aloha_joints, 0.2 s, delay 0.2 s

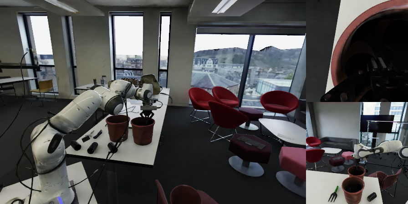R joints 6 52 29 -61 -23 107 -28, 709 288 193, -1 -1 -100, -87 49 0, 5. Camera 38 -740 735, 56 78 -28, 82 -57 3
[0.096, 0.915, 0.503, -1.058, -0.410, 1.870, -0.497, 0.06]

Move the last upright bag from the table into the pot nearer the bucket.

[0.084, 0.913, 0.494, -1.130, -0.408, 1.959, -0.481, 0.00]
